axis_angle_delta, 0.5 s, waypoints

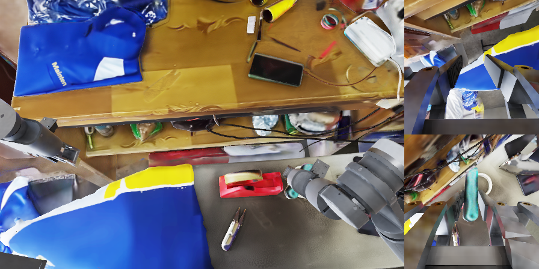R 423 -149 18, 26 -20 -94, -60 -80 1, 27. L 490 391 62, 0 1 -100, -25 -97 0, 41. Camera 311 96 685, 34 -3 -94, -5 -100 1

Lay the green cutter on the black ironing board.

right position: -9.0 3.3 -7.8; rotation: 0.08 0.12 -0.99 3.9; gripper: 0.0
left position: 0.0 0.0 0.0; gripper: 4.2
